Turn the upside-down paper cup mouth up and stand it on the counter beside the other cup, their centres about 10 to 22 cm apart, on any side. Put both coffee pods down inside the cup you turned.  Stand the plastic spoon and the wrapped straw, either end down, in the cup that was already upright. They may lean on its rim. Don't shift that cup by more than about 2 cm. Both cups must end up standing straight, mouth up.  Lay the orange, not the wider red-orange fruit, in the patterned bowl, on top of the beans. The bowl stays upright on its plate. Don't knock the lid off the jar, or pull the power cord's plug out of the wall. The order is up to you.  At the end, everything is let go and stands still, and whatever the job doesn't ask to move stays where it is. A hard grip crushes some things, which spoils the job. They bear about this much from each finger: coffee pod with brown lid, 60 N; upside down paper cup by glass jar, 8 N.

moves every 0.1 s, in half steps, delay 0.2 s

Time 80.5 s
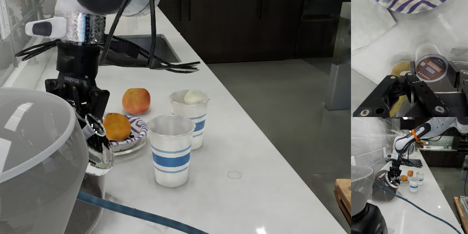C524 R452579406488597479580497440048e568467394

R620410502506562502490
R624412501506564500490
R628416503506564500490
R627418505506564500490
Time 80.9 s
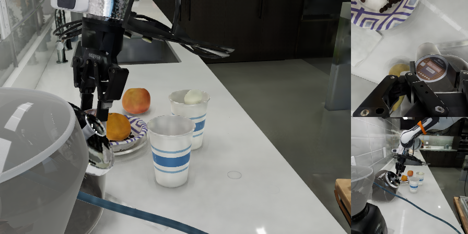C524 R463568407483597481564496423048e579458387

R626420507508564501490
R626422509508564501490
R621438504508564501490
R616452500506566500490
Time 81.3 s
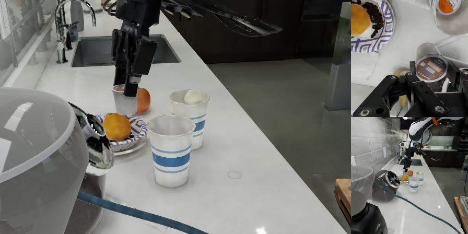C524 R477556407480597486540495408048e593449374

R595500488507560498490
R575540478510554497490
R552560477509546499490
R533580481509536499490
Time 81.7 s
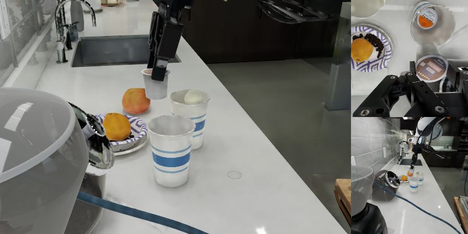C524 R490553405478597493514496401048e603446362

R523588490508528501490
R514568501508520501490
R507564509507514503490
R501558513506510502490
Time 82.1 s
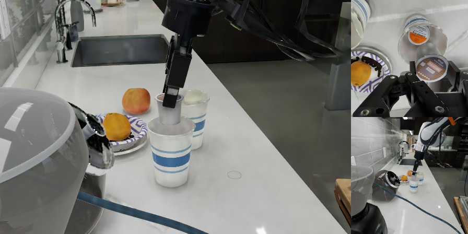C524 R494565400479598497501497400048e604446361

R500552515506508502490
R499546514506506502490
R499540513506506502490
R497534512506506502490
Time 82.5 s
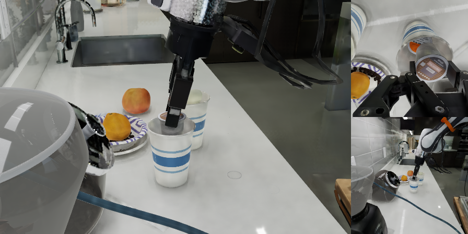C524 R495572401479598497500497400048e601447363

R498524510506506502490
R498514510506506502490
R500508511506506502490
R500504511507506503490
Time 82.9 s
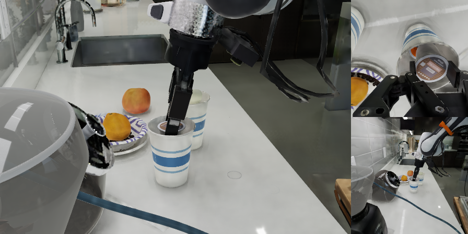C524 R494575401479598497500497400048e599447366

R500504511507506503514
R500504511507506503506
R502506507504506501506
R502504505
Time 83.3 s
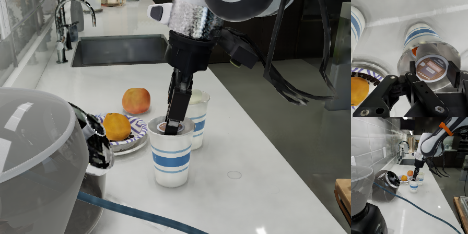C524 R494576401478598499499499400055e598447366

R503494503
R501484503
R500458500
R500434500
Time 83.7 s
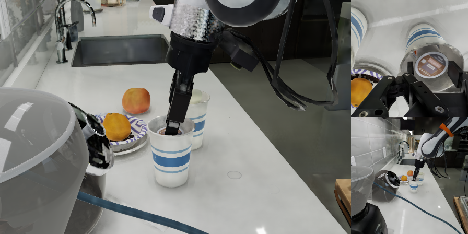C524 R494576402478598500497499400054e599447365

R503406499
R506386496
R507406494
R508436490
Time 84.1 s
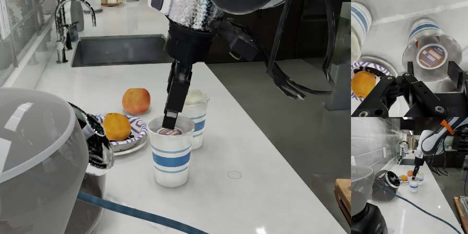C524 R493568403477597502496501400054e602447362

R510466487
R508484486494496498500
R508490486494496498500
R508490486494496498500
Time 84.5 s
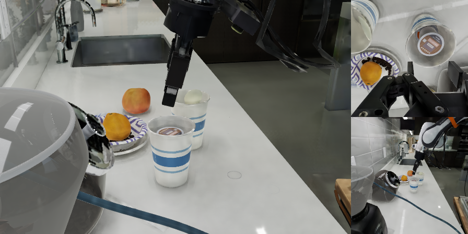C524 R494561404477597503495502400054e606446358

R504488489494496498500
R501488492
R500490496
R499494497
